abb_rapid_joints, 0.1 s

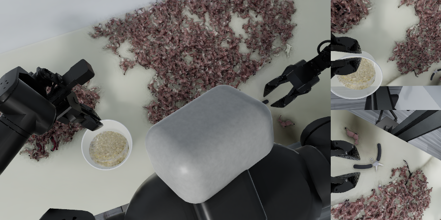R joints 31 -51 -11 -102 10 -21 80, 195 -325 41, -15 52 -84, 97 26 -1, 30. L joints -48 61 -64 -118 21 60 -73, 288 195 120, -37 -39 -84, -89 -10 44, 8. Camera 85 64 1162, 17 -6 -98, -34 -94 0
T_ROB_R: MoveAbsJ [30.9,-50.9,-10.6,-101.7,9.8,-21.2,80.1], vmax, fine, tool0;
T_ROB_R: g_MoveTo 30.2;
T_ROB_L: MoveAbsJ [-47.9,61.5,-64.0,-118.0,21.0,60.3,-72.8], vmax, fine, tool0;
T_ROB_L: g_MoveTo 8.2;

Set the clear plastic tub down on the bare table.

T_ROB_R: MoveAbsJ [30.2,-50.4,-9.5,-101.2,10.7,-21.3,79.3], vmax, fine, tool0;
T_ROB_R: g_MoveTo 31.2;
T_ROB_L: MoveAbsJ [-39.7,73.1,-58.3,-120.3,24.9,52.9,-70.1], vmax, fine, tool0;
T_ROB_L: g_MoveTo 0.0;
